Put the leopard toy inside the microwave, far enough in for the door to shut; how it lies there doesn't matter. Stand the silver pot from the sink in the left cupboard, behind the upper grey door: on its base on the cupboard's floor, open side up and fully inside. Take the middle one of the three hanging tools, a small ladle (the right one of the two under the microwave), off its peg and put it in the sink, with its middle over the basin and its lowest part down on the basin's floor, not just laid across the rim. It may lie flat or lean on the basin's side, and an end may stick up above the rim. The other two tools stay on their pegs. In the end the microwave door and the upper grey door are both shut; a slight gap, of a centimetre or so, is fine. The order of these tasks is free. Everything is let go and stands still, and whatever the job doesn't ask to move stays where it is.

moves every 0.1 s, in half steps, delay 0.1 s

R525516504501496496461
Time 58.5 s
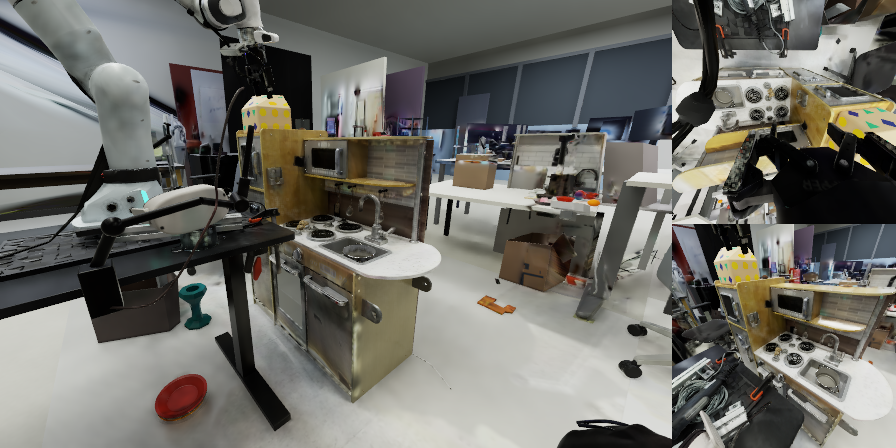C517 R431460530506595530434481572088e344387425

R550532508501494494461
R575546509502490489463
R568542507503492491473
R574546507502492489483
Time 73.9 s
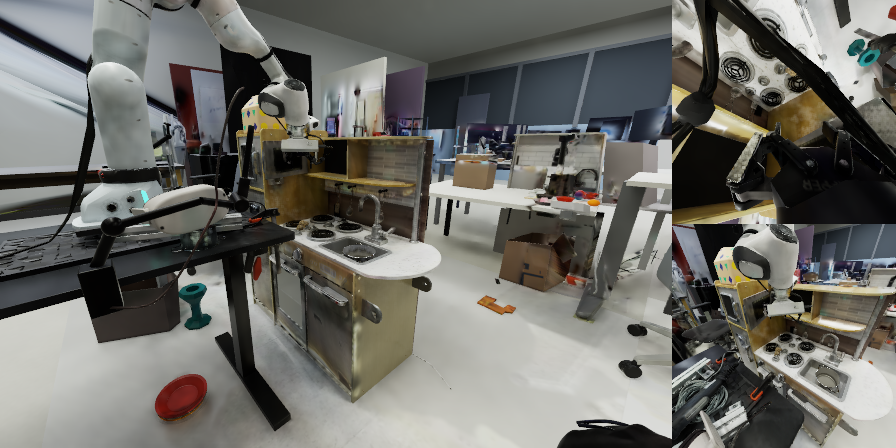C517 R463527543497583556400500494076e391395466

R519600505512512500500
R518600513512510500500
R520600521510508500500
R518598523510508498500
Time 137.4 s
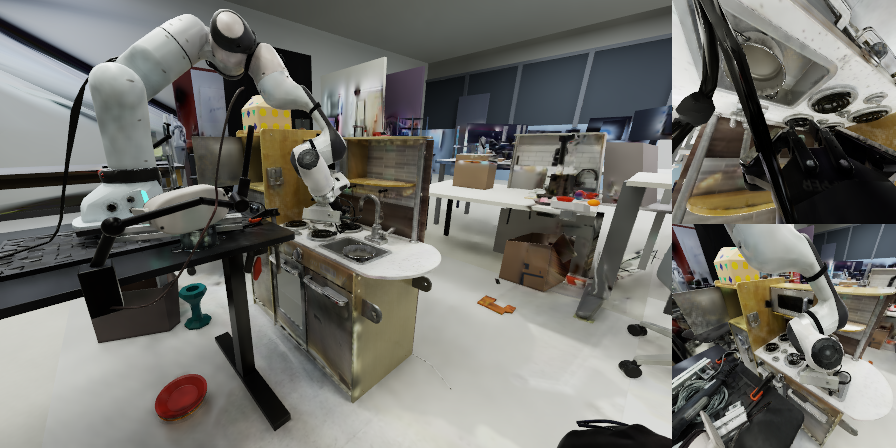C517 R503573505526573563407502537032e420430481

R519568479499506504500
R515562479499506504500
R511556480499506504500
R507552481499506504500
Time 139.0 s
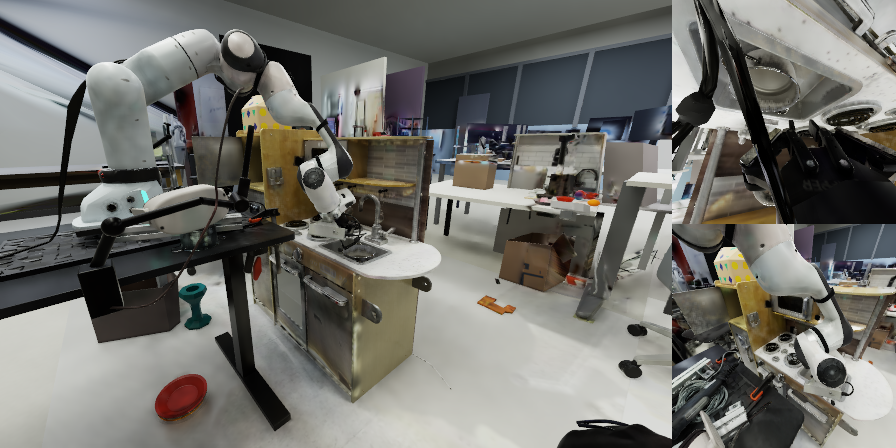C517 R509586502529572563409500541032e426442480

hold
hold
hold
hold
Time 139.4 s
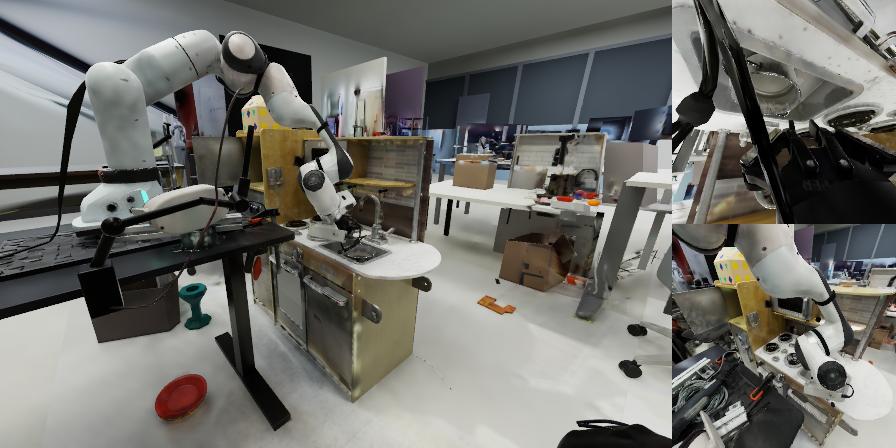C517 R509587502529572563409500542032e427443479

R496500499
R494500499
R496498499
R496498501
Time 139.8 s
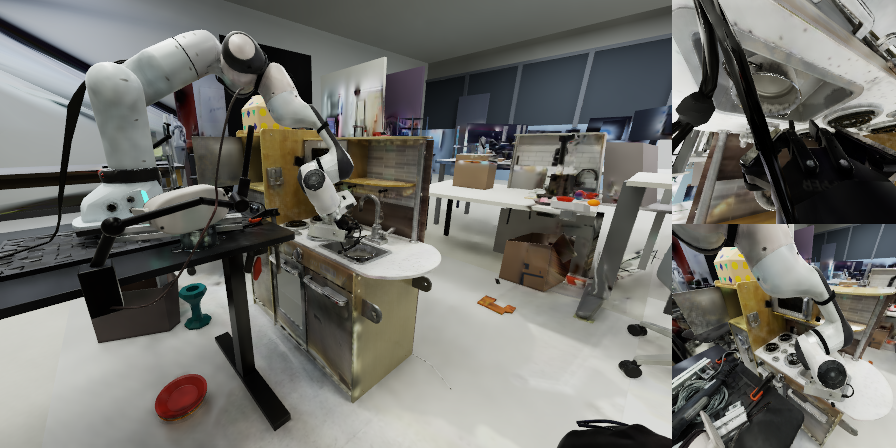C517 R509587501528573562409500542032e427443479

R496498501
R498496500
R498496500
R498496500
R498496498
R500496498
R500496498
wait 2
R497500496
R495500497
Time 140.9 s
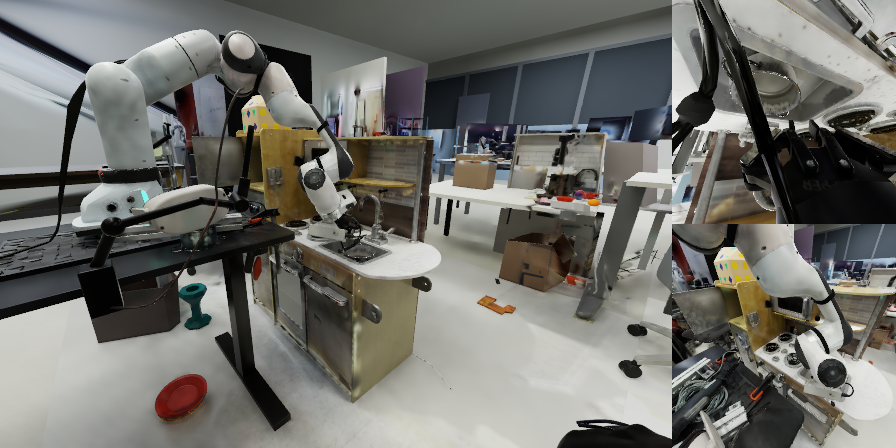C517 R509586502528573562409500541032e427443479

R497500496
hold
hold
hold
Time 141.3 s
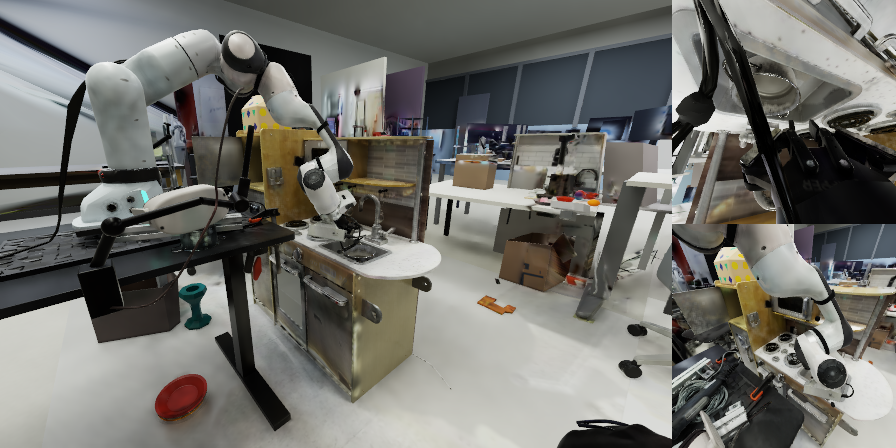C517 R509587501528573562409500542032e427443479

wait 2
R498524502
R499544504
R501558504
R503556506
R510556508
R516552511
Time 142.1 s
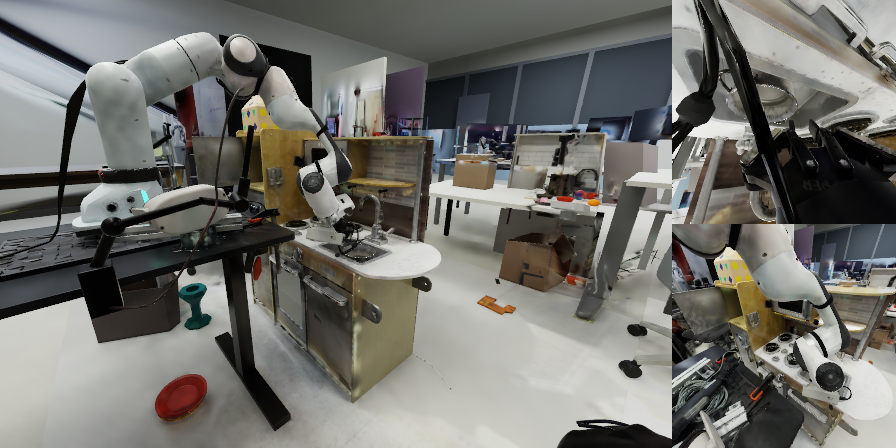C517 R507591500526575561409499541032e427445480

R518548511503502495500
R520544511505502493500
R520542511505504493500
R520540511505504493500
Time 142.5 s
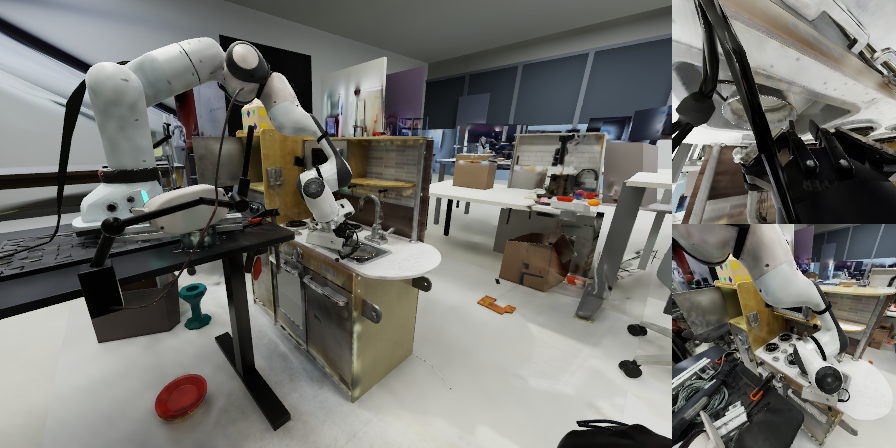C517 R506595501526575561409499541032e428449481

R520534511505502493500
R520532509505502493500e507542503
R520534509505502493500e505544503
R519530507505502493500
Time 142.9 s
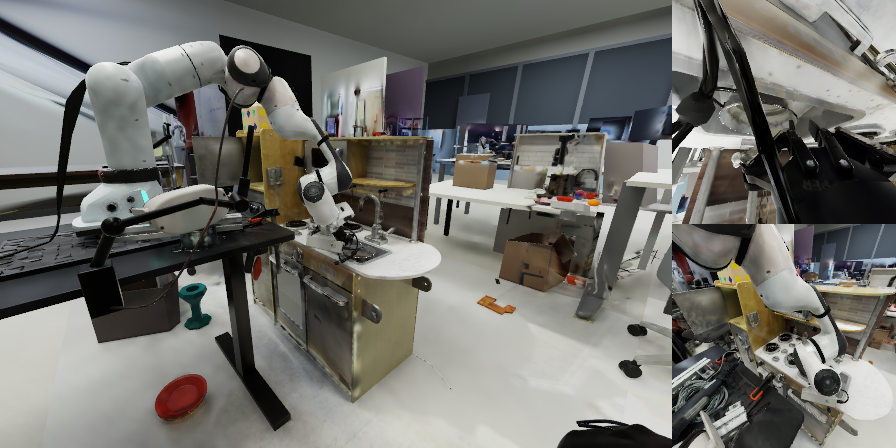C517 R506598501526575561409498541032e428451481

R517526507505500493500
R517520507505500493500
R517516507505500493468
R517514507505500493468
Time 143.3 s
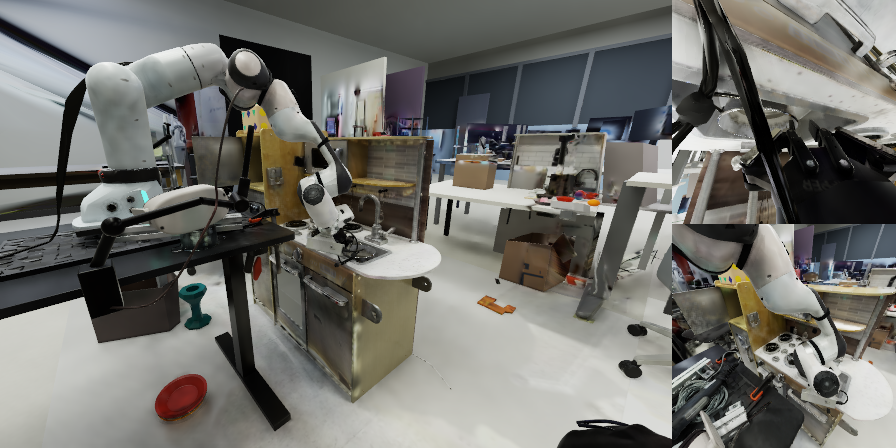C517 R506600501526575561409498541031e428453481

R517514507505500493472
R513514506503500495481
R509514503501500496491
R504512501500500498495
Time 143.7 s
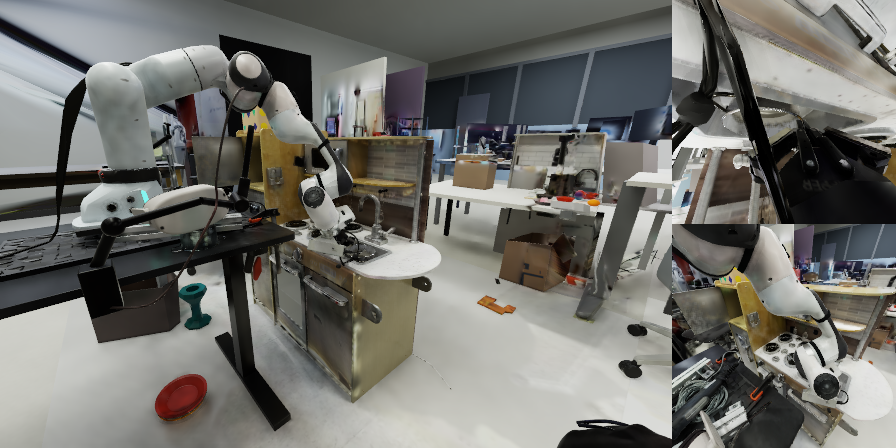C517 R508600502528573562409499542005e428455481

R502512500500500498495
R502512500500500498495
R502512500
R502512502
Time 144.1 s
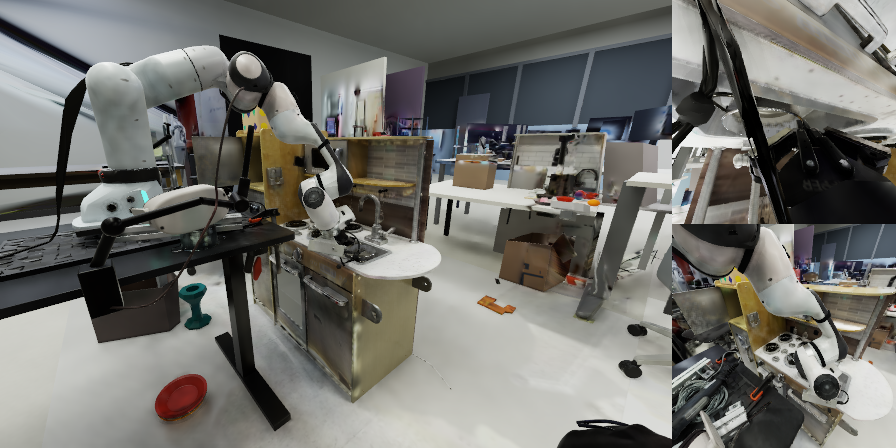C517 R508600502528573562409500541005e428455481

R502512502
R502510502
R502510502
R502510502
R502510502
R502510502
R502510502
R502510502
R502510502
R502510502
R502464502
R502416502
R500370502
R497330505
R489356506
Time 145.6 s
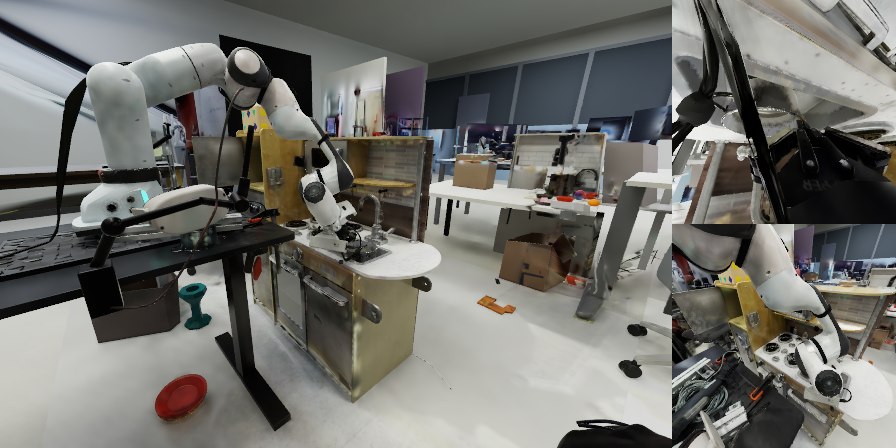C517 R511593501530573562409502541005e427450482

R460358505501498506495
R438364503499494508495
R405364500497490509495
R383360504499486508495
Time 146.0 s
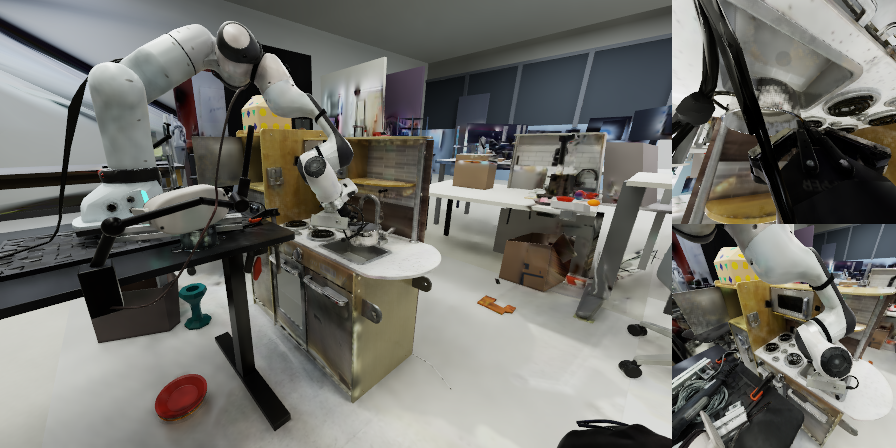C517 R510575503529572563408503539005e422435481

R397390502499490508495
R387390503499488506495
R379388503499484506495
R367382503499480504495
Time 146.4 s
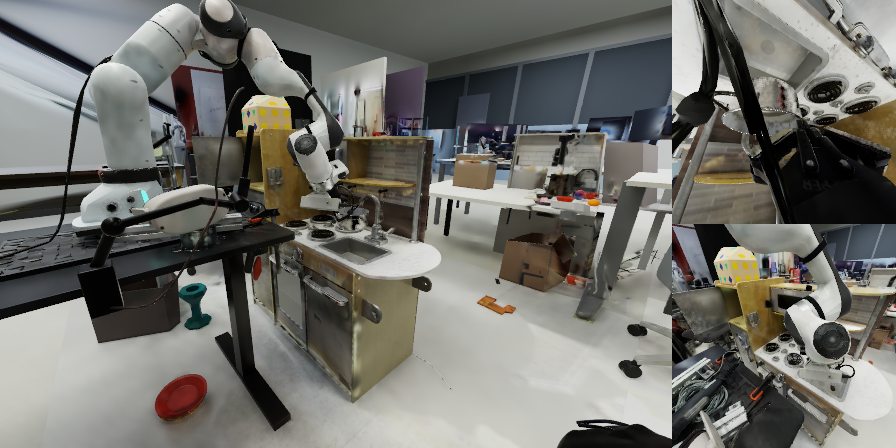C517 R499560505524572565406502534005e414420479

R392404500498486502495
R389398503498486502495
R379404507498482500495
R362402512496478501495
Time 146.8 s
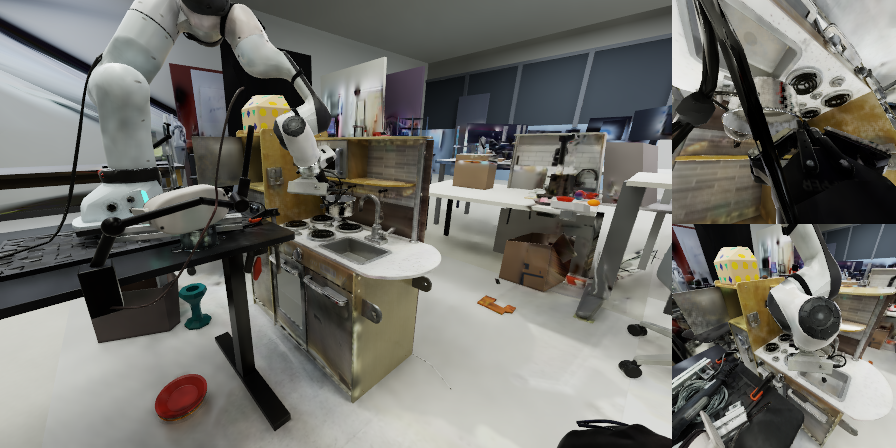C517 R486548507519572567404500527005e404407474

R363410516498480500495
R367418517498482498495
R377428515498482498495
R381440516498482498495
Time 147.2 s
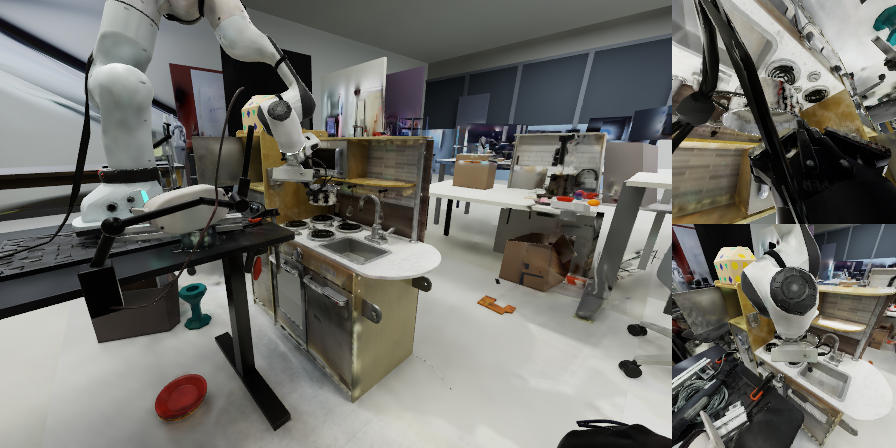C517 R470538511512572568402499518005e394397467

R385450518498482498495
R386456520498484498495
R413464511497486496495
R413468513497486496495
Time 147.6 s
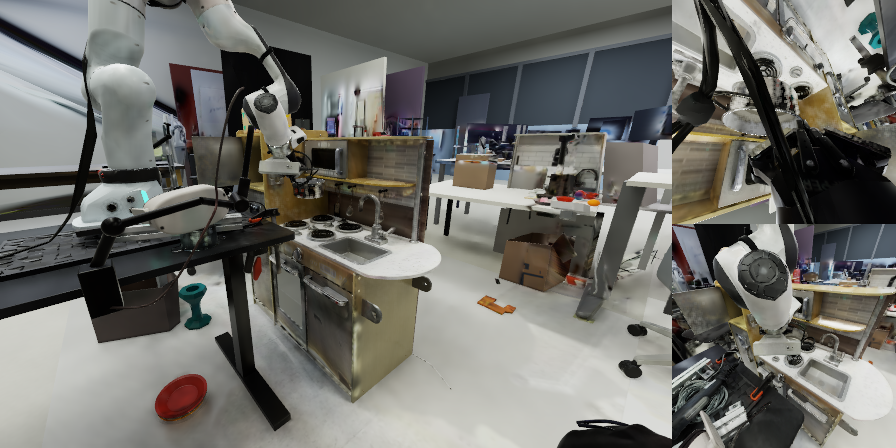C517 R456534515507572569401498512005e386391461

R412470517497486496495
R402472521495484495495
R418474516495486495495
R416474519497486494495
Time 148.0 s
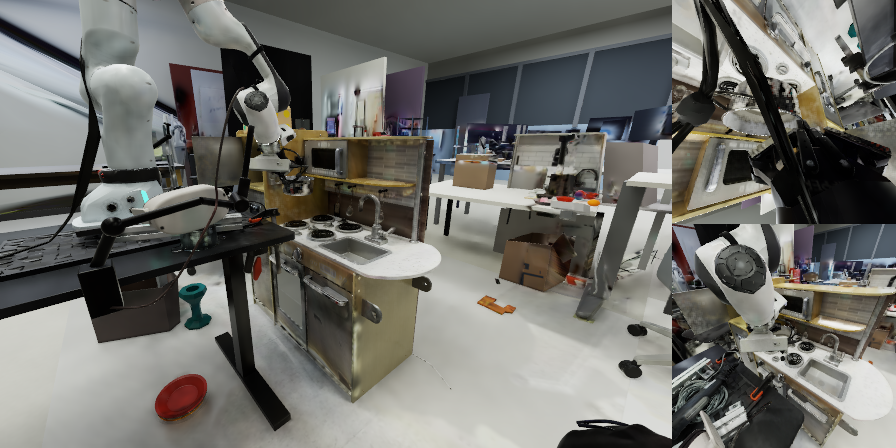C517 R445532519502572569400498506005e381389457

R416472520499488494495
R406472522499488494495
R424474517499490494495
R422474518499490494495
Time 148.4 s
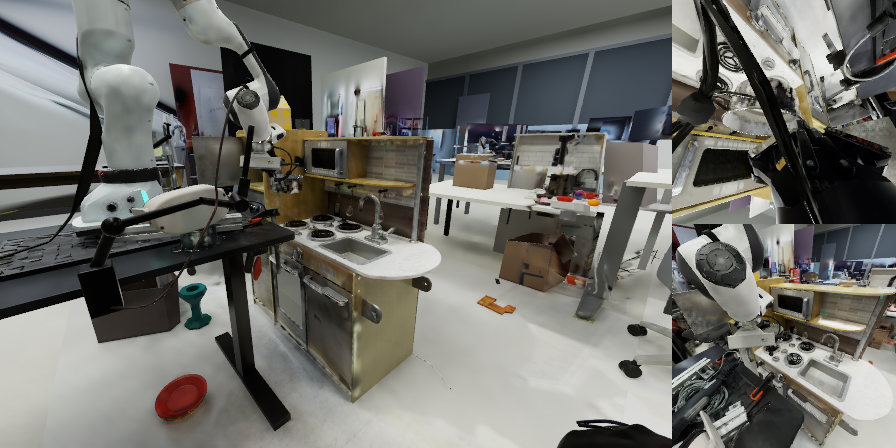C517 R433531523498573569400497500005e377387454

R420474520499490494495
R411474523499488492495
R428476516499490492495
R426478519499490492495
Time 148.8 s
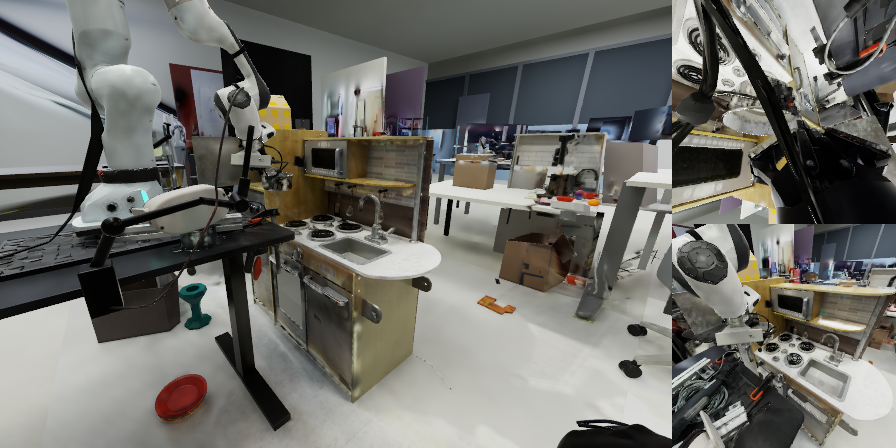C517 R422529528494572569400497494005e373386452

R424478521499490492495
R418480528499490492495
R434482519497490492495
R435484523497492492495
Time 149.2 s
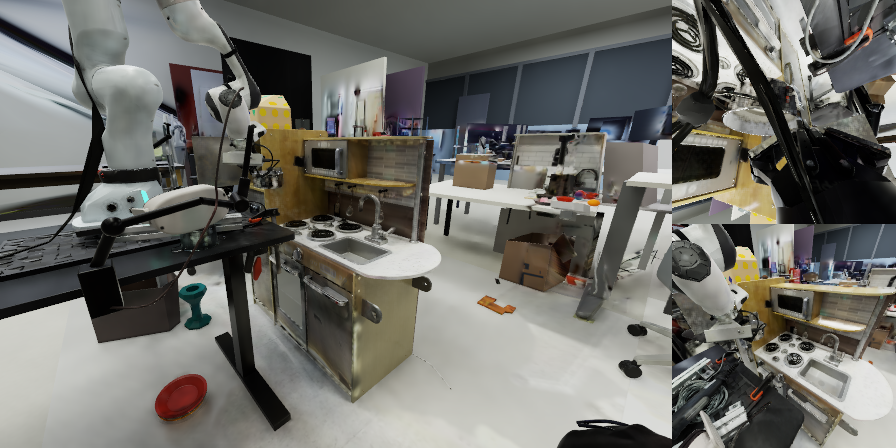C517 R411528534491572569401498490005e370385451

R434486528499492494495
R425486535499492494495
R443488524497492492495
R444492530497494492495
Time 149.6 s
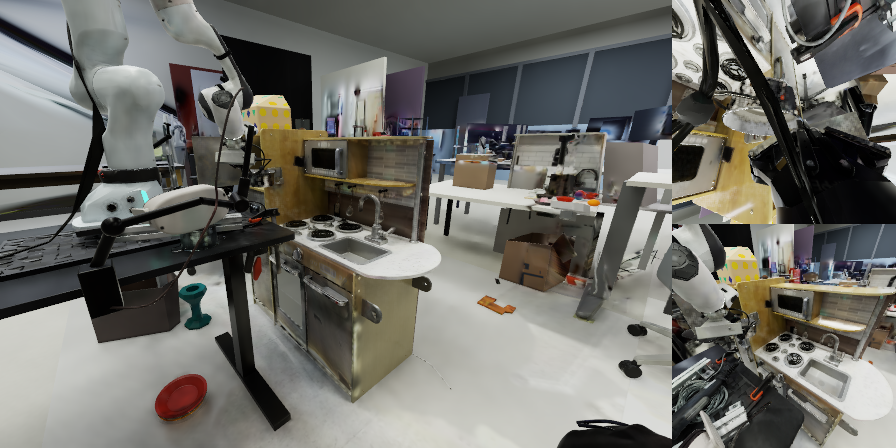C517 R401528539488572569401497486005e368385452

R448492537497496492495
R442496551499496492495
R456498538497494492495
R455506544495494493495
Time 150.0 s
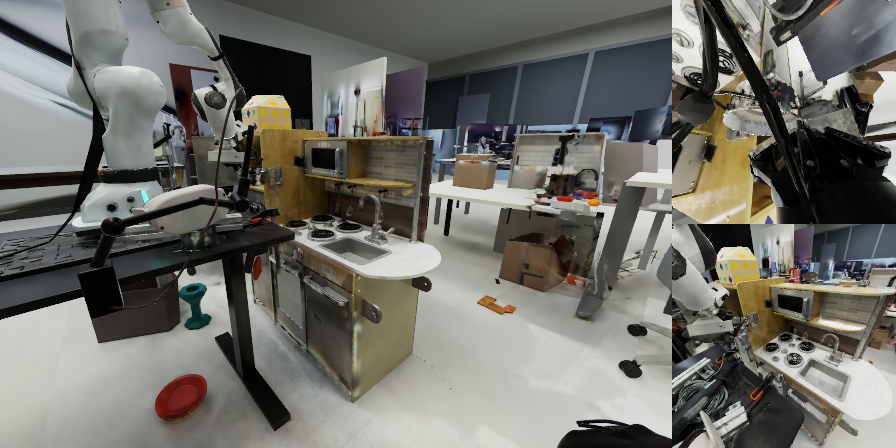C517 R391527546487571569401497484005e366385454

R456510550495496493495
R450512561494498491495
R460512550494496491495
R460514553495496493495
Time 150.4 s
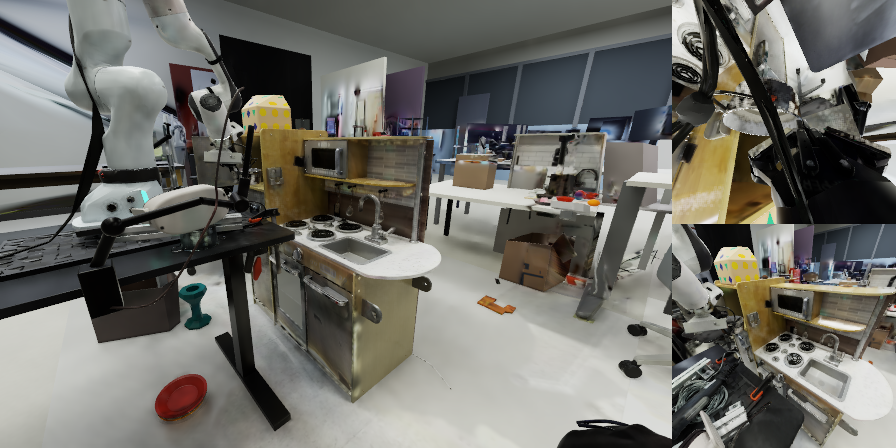C517 R383528553486571569402498483005e365386459

R462514559495498493495
R459514568495498493495
R463514579495500493495
R471516588495502493495
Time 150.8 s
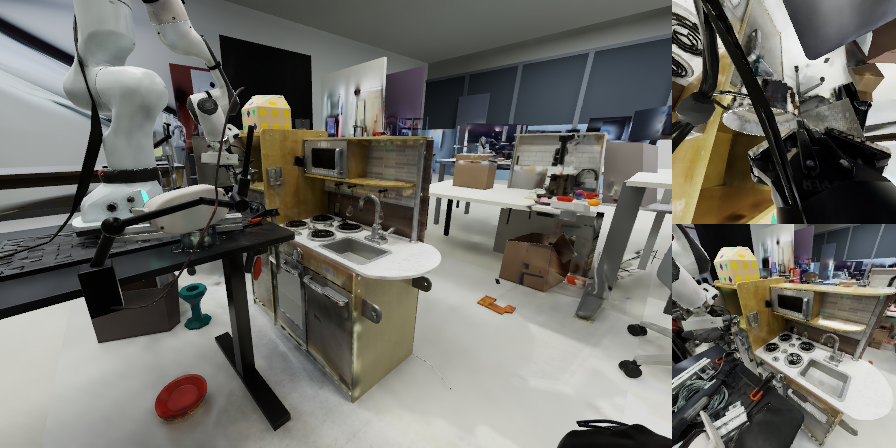C517 R376530562486571569402498482005e364388466

R483514578495504493495
R502514581495506493495
R515514585495510493495
R522512579495510493495
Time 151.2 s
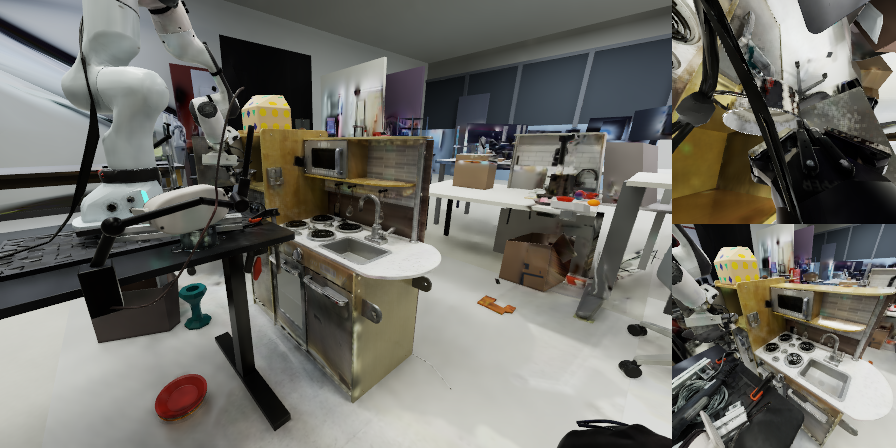C517 R373531575488571570401498485005e363392476

R527510585495510495495
R529510586495512495495e479538565
R528510580495512495495e474538559
R525510575493512497495
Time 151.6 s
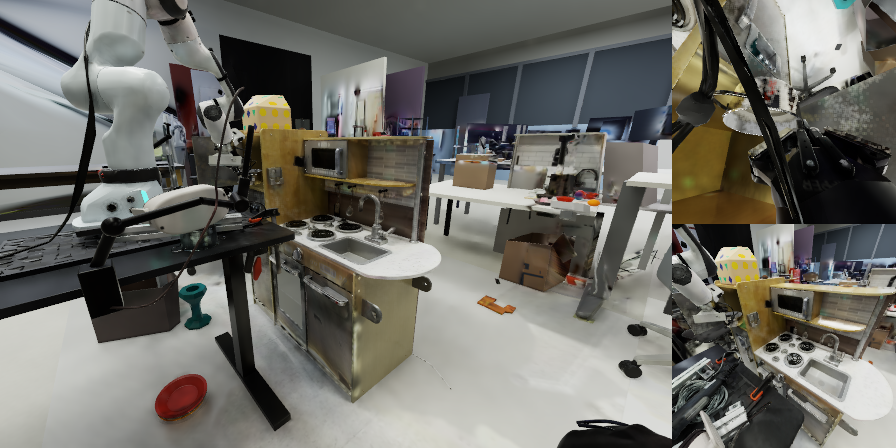C517 R376533587492570571401499490005e363397484

R519510566493512497495
R522508555493510497495
R524506547495510497495
R521502537495510497495e476522528
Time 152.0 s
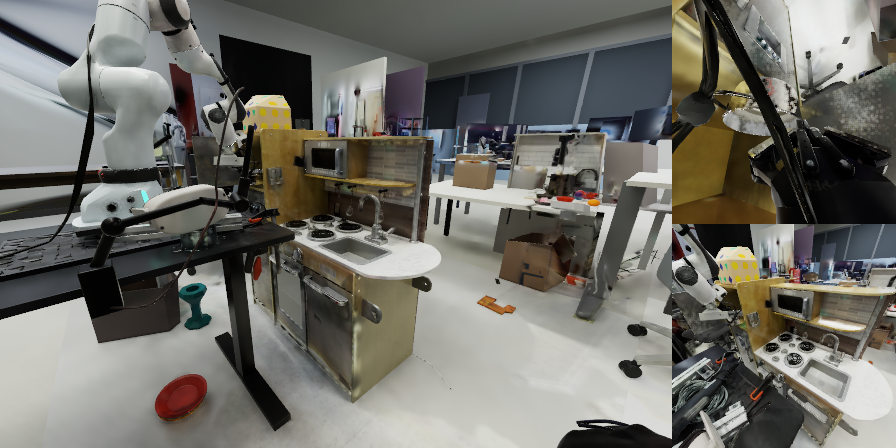C517 R378534597495570571400500493005e361401491

R516500524496508499495e475514519
R509502517494506499495
R504504511494502499495
R508508509
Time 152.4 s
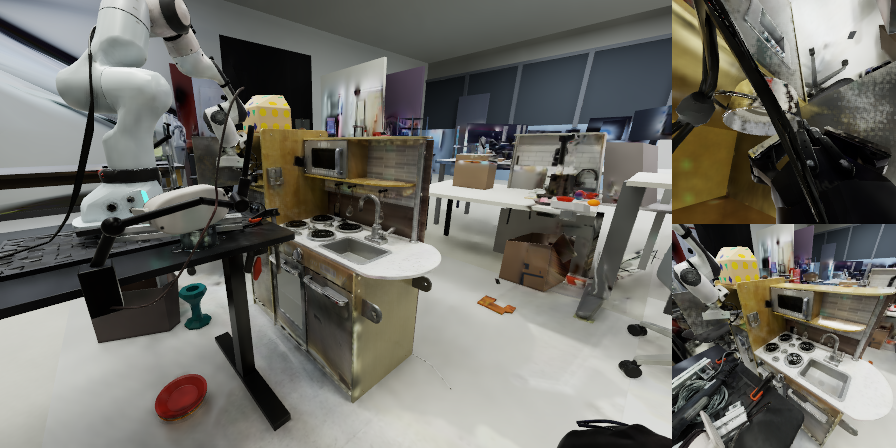C517 R380536601497570571400499497005e359404494

R512510508495502497495
R514510508
R509508507
R505502505
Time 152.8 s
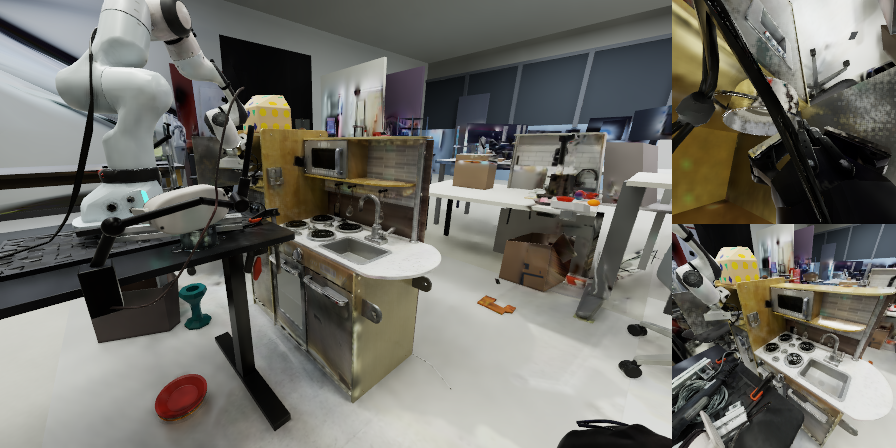C517 R381538602498571571400500497005e358406496

R503500504
R502498500
hold
R502498498
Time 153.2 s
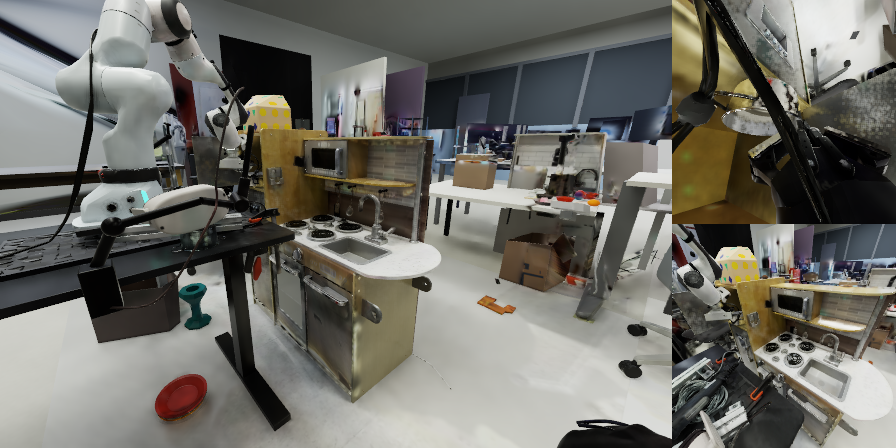C517 R382538603498571571400500497005e358407497

R502498498
R502498498
R502498498
hold
hold
